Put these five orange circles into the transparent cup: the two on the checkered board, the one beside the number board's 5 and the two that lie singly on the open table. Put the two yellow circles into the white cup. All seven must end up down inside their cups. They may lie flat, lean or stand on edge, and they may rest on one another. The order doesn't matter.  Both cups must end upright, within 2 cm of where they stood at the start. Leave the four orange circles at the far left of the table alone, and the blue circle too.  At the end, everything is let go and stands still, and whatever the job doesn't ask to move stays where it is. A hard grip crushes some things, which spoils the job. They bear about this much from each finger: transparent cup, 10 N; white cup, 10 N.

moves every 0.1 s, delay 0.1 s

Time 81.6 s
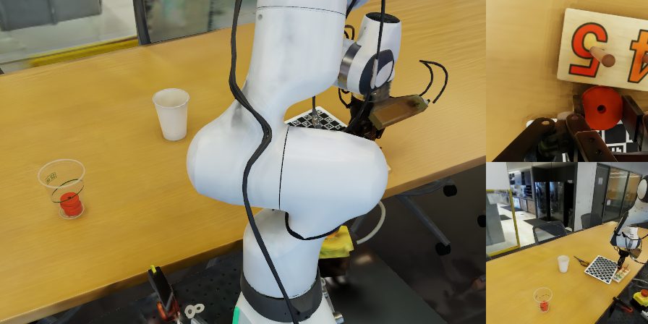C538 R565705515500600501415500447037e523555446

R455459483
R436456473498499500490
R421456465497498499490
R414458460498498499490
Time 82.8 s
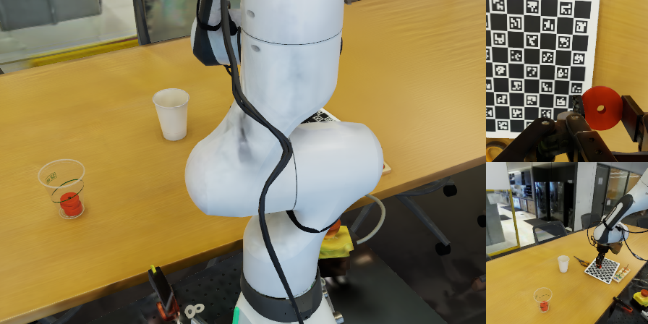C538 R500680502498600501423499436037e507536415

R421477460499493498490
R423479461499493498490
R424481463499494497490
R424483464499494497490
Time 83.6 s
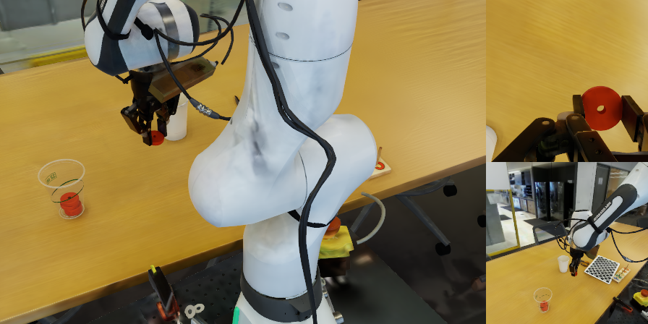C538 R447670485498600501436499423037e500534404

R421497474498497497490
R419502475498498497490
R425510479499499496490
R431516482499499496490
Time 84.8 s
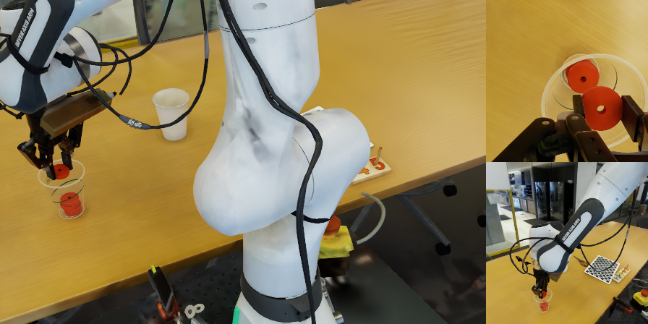C538 R403681471498600497441497420037e482542421

R502522503503501498490
R502521502503501498490
R502514502503501498490
R501509502503501498490
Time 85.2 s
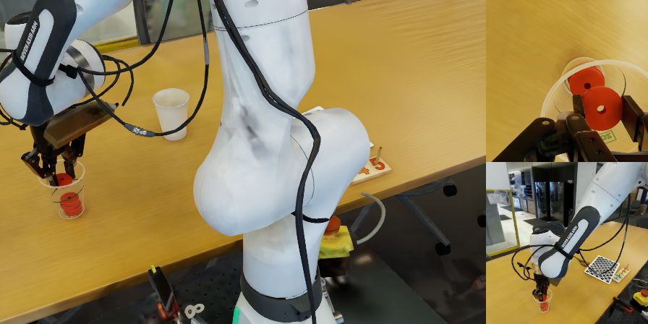C538 R403687471498600498440497420037e479545424

R501504502503501498490
R501502502503501498490
R502502502503500498514
R502502502503500498500
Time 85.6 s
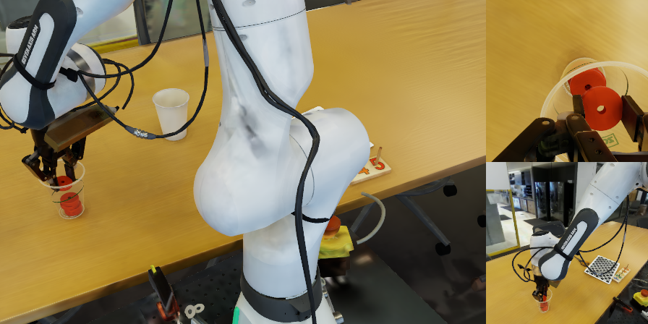C538 R403688472498600498440497420037e479545425

R502502501
R501501500501501499496
R501501500501501499491
R501501500500500499490
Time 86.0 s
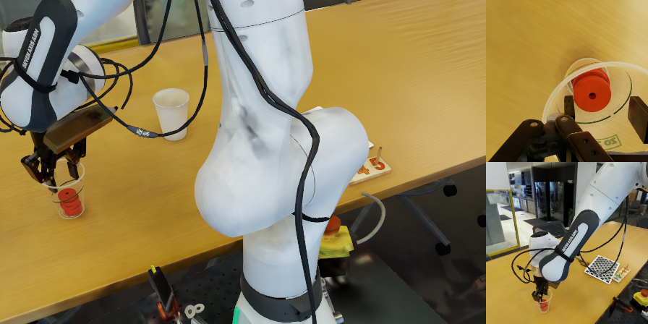C538 R403689472500600500440500420046e478545424

hold
hold
hold
hold
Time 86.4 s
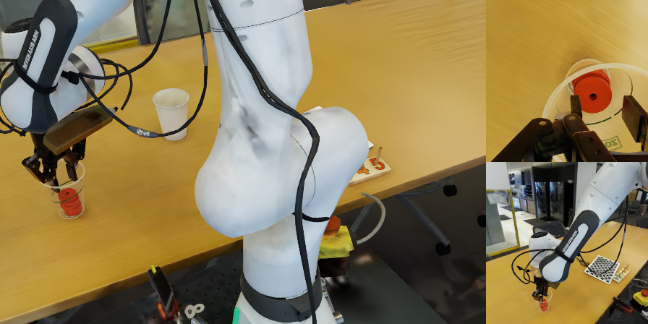C538 R403689472500600500440500420041e478546424

hold
R500491500
R501484500
R501466499
R503450497
R504434495
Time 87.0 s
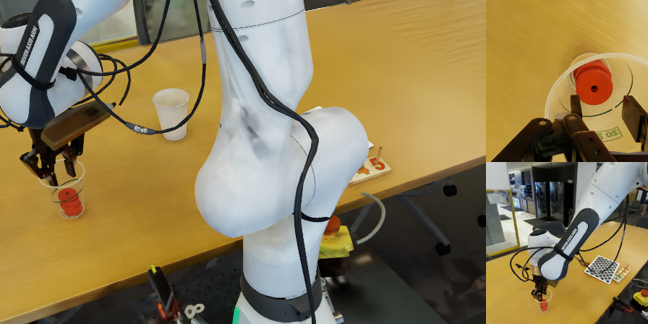C538 R402686473500600501440501420041e479545423

R505425493
R506429492
R507438492
R507455492498499501540
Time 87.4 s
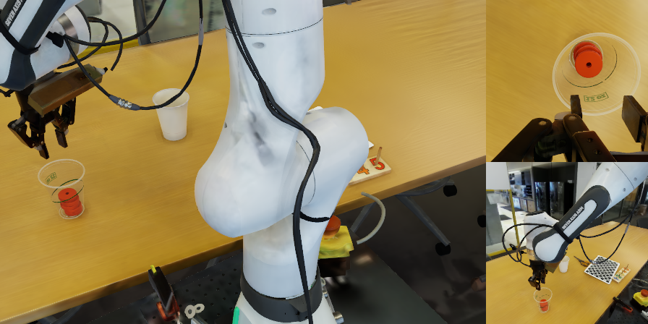C538 R401666474501600502439502421041e485539415

R506469492497499501540
R506483492497499501540
R505492492497499501535
R504496492497499501527
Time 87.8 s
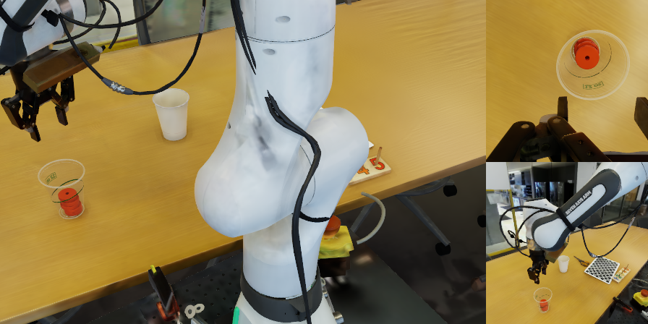C538 R402657474501600503439503421065e489537410

R504497492496499500518
R504497492496499500510
R504497492497499501500
R503496494
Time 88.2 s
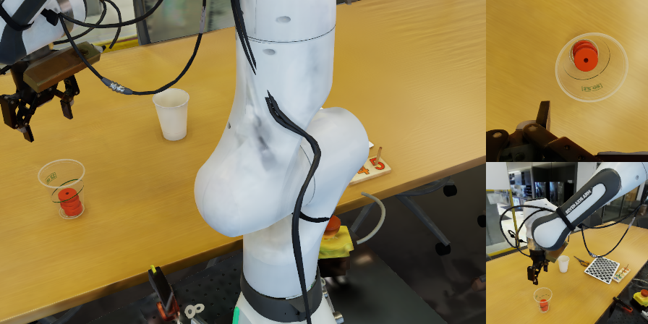C538 R402657473501600501439502421088e489537410

R503496496
R503498496
R503500497
R503501498
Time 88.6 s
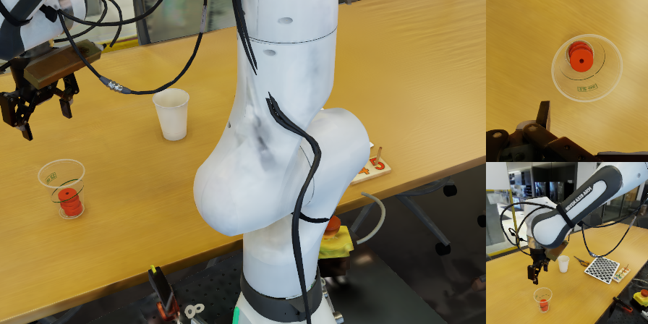C538 R403656472500600500440500420088e490536409

R502502499
hold
hold
hold
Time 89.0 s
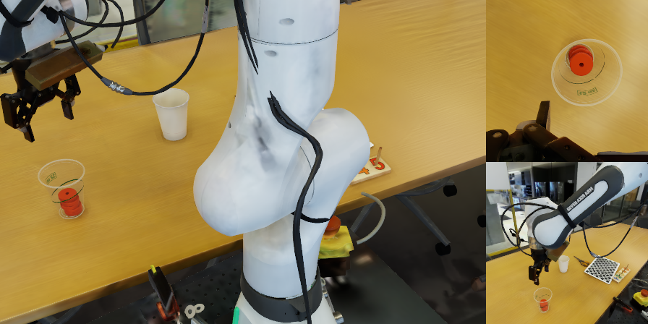C538 R403656471500600500440500420088e490536408

R498500502
R498500502
R498500502
R498500501
R498500501
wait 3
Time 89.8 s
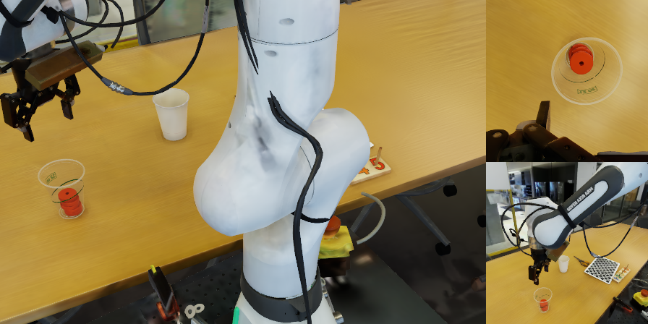C538 R403656472500600500440500420088e490536408

hold
hold
hold
hold
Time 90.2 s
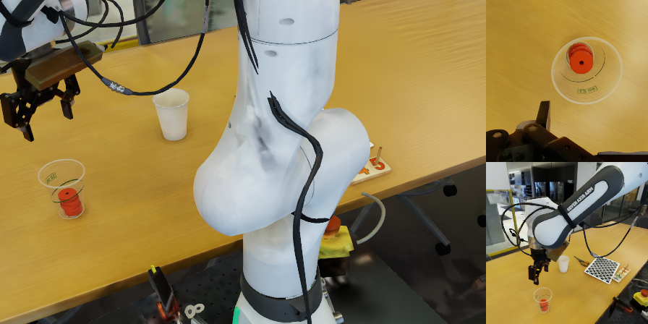C538 R403656472500600500440500420088e490536408

hold
hold
hold
hold
